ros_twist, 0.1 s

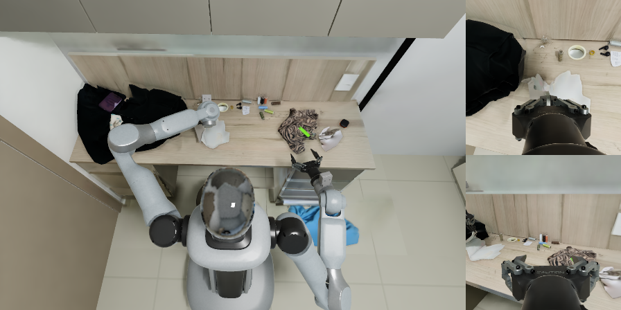R 415 -329 201, 92 25 -28, 27 -96 2, 101. L 606 150 141, 41 17 -90, 15 -98 -12, 9. Camera -154 -16 1257, 46 1 -89, 2 -100 0

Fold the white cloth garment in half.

right_twist: {linear: {x: 0.000, y: 0.000, z: 0.000}, angular: {x: 0.00, y: 0.00, z: 0.00}}
right_gripper: {position: 0.101}
left_twist: {linear: {x: 0.048, y: -0.183, z: -0.054}, angular: {x: 0.11, y: 0.02, z: -0.08}}
left_gripper: {position: 0.000}
